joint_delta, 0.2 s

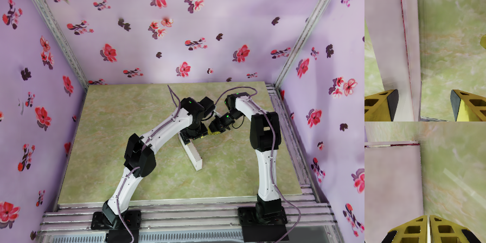R joints 8 136 108 -78 -50 -21, 381 -116 71, -29 74 -61, 24 -56 -79, 0. L joints -47 128 128 -84 2 -69, 307 -31 146, 4 -9 -99, 38 -92 10, 54. Camera -150 43 986, 55 -2 -84, -3 -100 1

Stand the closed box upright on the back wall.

L503502507499511506499
